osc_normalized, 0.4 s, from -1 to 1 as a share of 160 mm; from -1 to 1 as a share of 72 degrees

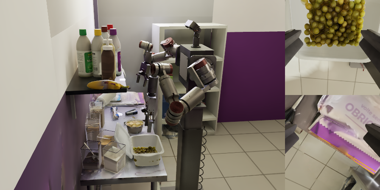R 298 -432 179, 25 0 -97, 55 -83 14, 81. L 345 453 199, 10 4 -99, 5 -100 -3, 72. Camera 515 1775 891, -10 -93 -34, -99 11 0

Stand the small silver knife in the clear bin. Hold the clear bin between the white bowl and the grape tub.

[-0.068, 0.664, -0.137, 0.032, 0.000, -0.141, -0.60, 0.574, -0.290, 0.084, 0.019, -0.245, 0.087, 0.08]
